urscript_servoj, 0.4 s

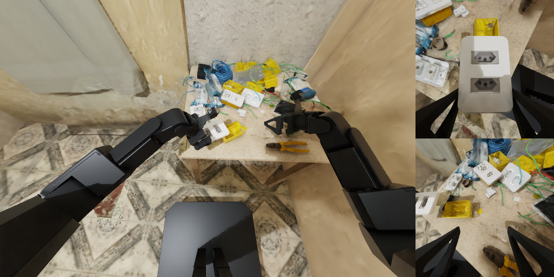R joints -8 35 7 -99 -52 15 58, 550 -255 130, 57 47 -67, 48 -85 -19, 86. L joints 27 -24 -47 100 38 -17 -69, 503 29 93, 25 -47 -85, -90 -44 -2, 82. Torso joints 60. Base. Camera 218 22 552, 50 -1 -86, 0 -100 1
servoj([-0.1363, 0.6183, 0.1248, -1.7259, -0.9000, 0.2695, 1.0041]) # right
rq_move(35) # right
servoj([0.4711, -0.4200, -0.8123, 1.7392, 0.6607, -0.2945, -1.1956]) # left
rq_move(46) # left
set_torso([0.060])
set_base([0.000, 0.000, 0.0000])

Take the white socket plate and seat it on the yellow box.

rq_move(32) # right
servoj([0.5807, -0.2201, -0.8691, 1.5331, 0.6099, -0.2847, -1.1748]) # left
rq_move(150) # left
set_base([0.000, 0.000, -0.0002])
